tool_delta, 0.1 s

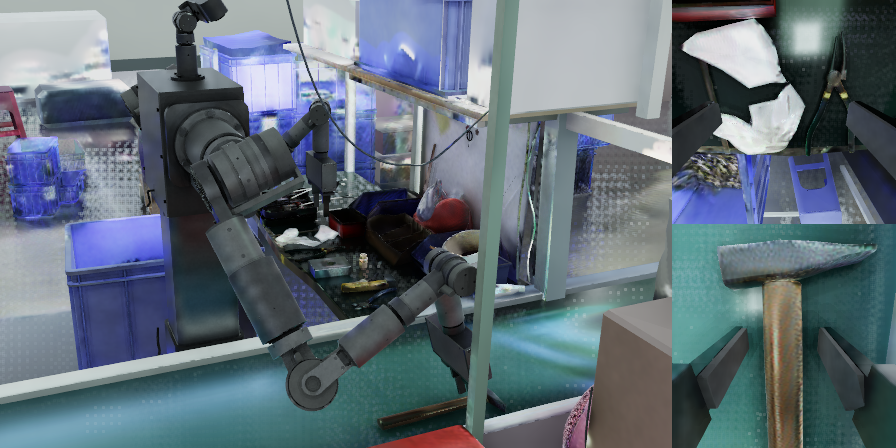R 259 845 1342, 24 97 9, 38 -1 -92, 44. L -44 758 2219, 0 100 1, 34 1 -94, 80. Camera 871, 0 34 94, 100 0 0

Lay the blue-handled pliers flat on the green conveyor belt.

R503499489500500500501
